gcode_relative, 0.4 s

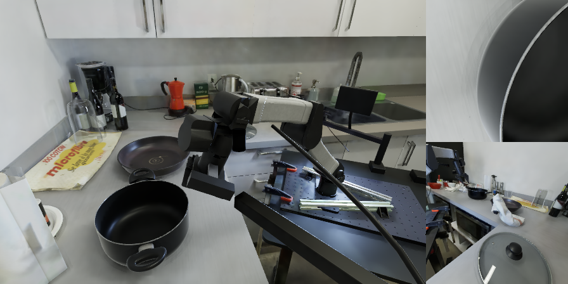R 363 336 169, 35 11 -93, 87 32 36, 50. Camera 147 779 543, 33 -83 -45, -93 -36 0

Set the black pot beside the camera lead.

G91 G1 X17.7 Y3.0 Z-57.8 A-2.0 B4.7 C-0.1 S50.1
